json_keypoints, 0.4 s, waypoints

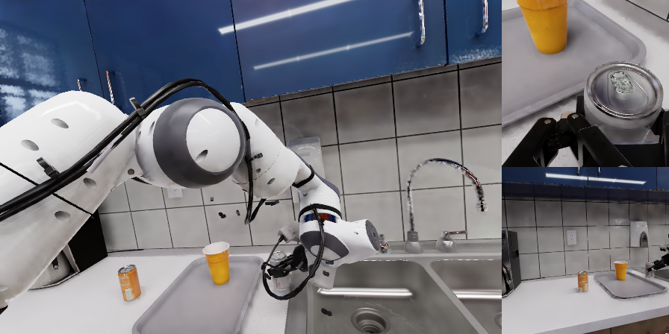R 663 -192 60, 44 77 -47, 86 -50 0, 58. Camera -58 -344 469, 96 25 -11, 24 -96 -14
{"arm": {"points": [610.2, -284.1, 116.3, 629.5, -172.6, 60.5, 697.3, -212.1, 60.1]}}

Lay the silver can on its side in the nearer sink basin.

{"arm": {"points": [606.3, -307.6, 175.9, 635.2, -214.2, 103.8, 668.3, -232.2, 103.5]}}
